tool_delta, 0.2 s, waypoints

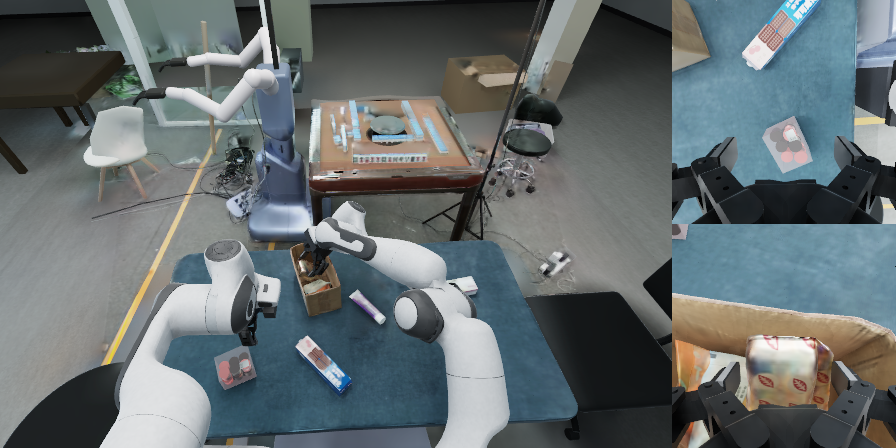R -127 1023 770, -57 81 -14, -38 -11 92, 81. L -225 825 422, 1 100 2, -1 2 -100, 85. Camera 1148, -1 72 70, 100 1 0

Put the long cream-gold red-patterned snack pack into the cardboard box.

R503501492
